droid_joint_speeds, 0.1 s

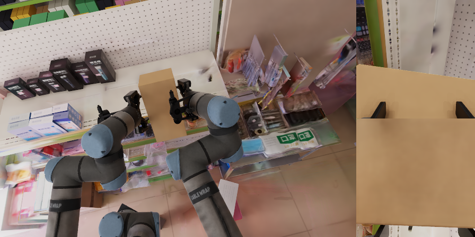R joints -40 -102 -75 -48 98 -82, 548 205 203, 36 64 -69, 56 44 70, 88. L joints -64 -58 -111 -54 78 -100, 461 317 200, 73 13 -67, 56 45 70, 88. Camera 190 -21 868, 37 26 -89, 43 -90 -9

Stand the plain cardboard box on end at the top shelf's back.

[0.04, -0.09, 0.14, 0.03, -0.04, 0.01, 0.00, 0.12, -0.04, 0.04, 0.08, -0.07, 0.11, 0.00]
